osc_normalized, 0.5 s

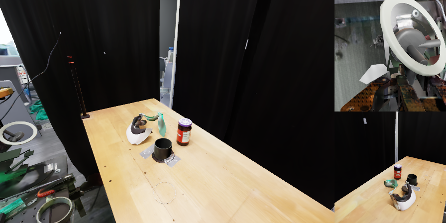R 31 297 127, 27 -16 -95, -6 -99 15, 23. Camera 320 -324 480, 48 75 -46, 85 -52 4

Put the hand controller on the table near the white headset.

[-0.004, 0.002, 0.003, 0.000, 0.000, 0.000, 1.00]
